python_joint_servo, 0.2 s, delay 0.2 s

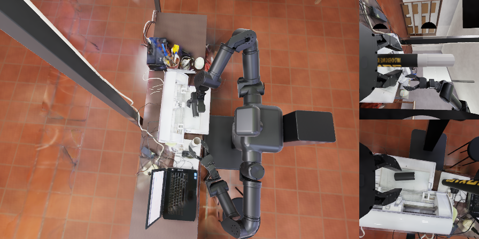R joints 19 -139 -23 -141 -75 34 32, 315 -185 178, 2 10 -99, 99 13 3, 66. L joints 85 90 30 -137 37 -36 16, 310 90 232, 65 -76 0, -76 -65 0, 71. Camera 399 186 1367, 2 -21 -98, -100 -8 0
right.servo_j([0.330, -2.423, -0.401, -2.466, -1.310, 0.601, 0.554])
right.gripper.move(0.066)
left.servo_j([1.492, 1.578, 0.526, -2.390, 0.654, -0.633, 0.278])
left.gripper.move(0.071)

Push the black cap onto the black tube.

right.servo_j([0.501, -2.505, -0.392, -2.471, -1.263, 0.631, 0.436])
right.gripper.move(0.076)
left.gripper.move(0.072)
